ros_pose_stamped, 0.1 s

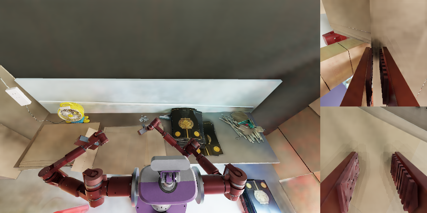R 543 180 61, 41 28 -87, 56 -83 0, 31. L 310 691 157, -15 70 -70, -3 -71 -71, 6. Camera -93 57 1224, 63 -4 -78, -2 -100 3
right_pose: {position: {x: 0.5427, y: 0.1799, z: 0.0609}, orientation: {x: -0.923, y: -0.285, z: -0.247, w: 0.075}}
right_gripper: {position: 0.0306}
left_pose: {position: {x: 0.3098, y: 0.6911, z: 0.1565}, orientation: {x: -0.921, y: -0.015, z: 0.073, w: 0.383}}
left_gripper: {position: 0.0060}

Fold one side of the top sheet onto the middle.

right_pose: {position: {x: 0.5419, y: 0.1791, z: 0.0590}, orientation: {x: -0.924, y: -0.286, z: -0.244, w: 0.075}}
right_gripper: {position: 0.0300}
left_pose: {position: {x: 0.3099, y: 0.6899, z: 0.1583}, orientation: {x: -0.916, y: -0.016, z: 0.073, w: 0.395}}
left_gripper: {position: 0.0000}
